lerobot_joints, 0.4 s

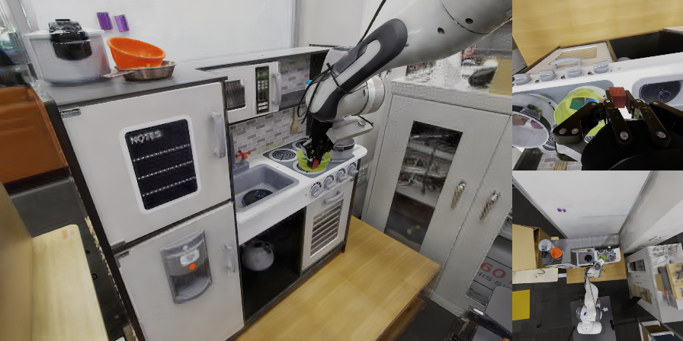R joints -8 31 -8 -102 8 145 -10, 694 -190 65, 24 -4 -97, 18 98 0, 25. Camera 221 457 469, 67 -57 -48, -66 -75 -3
{"j1.pos": -8.1, "j2.pos": 30.7, "j3.pos": -8.2, "j4.pos": -101.8, "j5.pos": 7.9, "j6.pos": 145.0, "j7.pos": -10.3, "grip.pos": 28}

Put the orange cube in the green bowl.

{"j1.pos": -7.4, "j2.pos": 28.6, "j3.pos": -8.9, "j4.pos": -101.3, "j5.pos": 6.9, "j6.pos": 142.2, "j7.pos": -9.3, "grip.pos": 0}
